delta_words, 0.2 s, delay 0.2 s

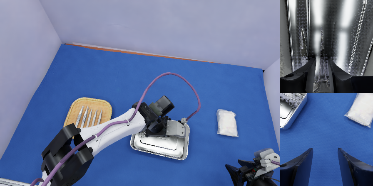R 326 607 38, -26 54 80, 95 0 31, 44. L 72 730 176, 41 91 -7, -14 -1 -99, 21. Camera 749, 0 89 45, 100 0 0

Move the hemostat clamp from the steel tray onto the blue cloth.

R right 0 tipaway 0 close 1 L right 1 away 1 tipaway 0 close 21
